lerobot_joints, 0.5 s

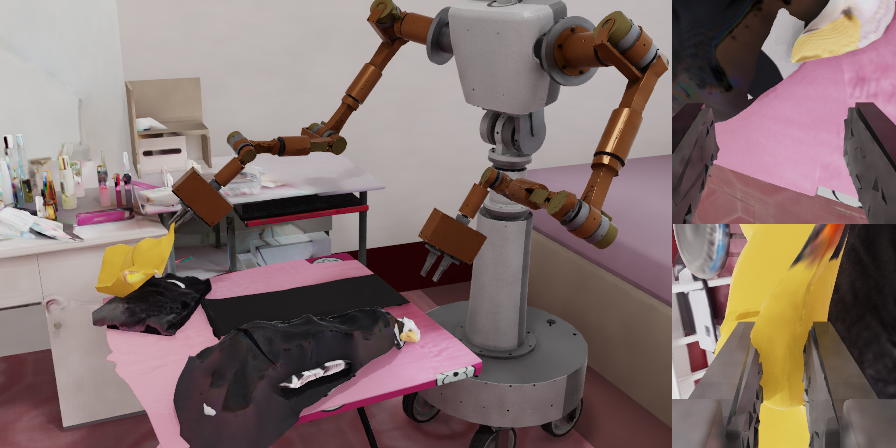R joints 140 -83 -79 -58 -13 51 118, 862 -442 233, 72 -25 -65, -62 21 -76, 9. L joints 37 76 7 -110 -4 89 -14, 426 139 182, 51 -12 -85, -83 19 -53, 31. Base. Camera 1576 1390 929, -53 -77 -34, -82 57 0
{"right_j1.pos": 140.0, "right_j2.pos": -82.9, "right_j3.pos": -78.6, "right_j4.pos": -58.0, "right_j5.pos": -12.9, "right_j6.pos": 51.4, "right_j7.pos": 117.7, "right_grip.pos": 10, "left_j1.pos": 37.4, "left_j2.pos": 76.5, "left_j3.pos": 7.3, "left_j4.pos": -110.3, "left_j5.pos": -3.6, "left_j6.pos": 88.8, "left_j7.pos": -14.4, "left_grip.pos": 37, "forward.pos": 0.0, "left.pos": 0.0, "turn_left.pos": 0.0}

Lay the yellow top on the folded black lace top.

{"right_j1.pos": 135.6, "right_j2.pos": -86.9, "right_j3.pos": -79.9, "right_j4.pos": -53.3, "right_j5.pos": -16.5, "right_j6.pos": 46.7, "right_j7.pos": 123.3, "right_grip.pos": 0, "left_j1.pos": 37.4, "left_j2.pos": 76.5, "left_j3.pos": 7.3, "left_j4.pos": -110.3, "left_j5.pos": -3.6, "left_j6.pos": 88.8, "left_j7.pos": -14.4, "left_grip.pos": 38, "forward.pos": 0.0, "left.pos": 0.0, "turn_left.pos": 0.0}
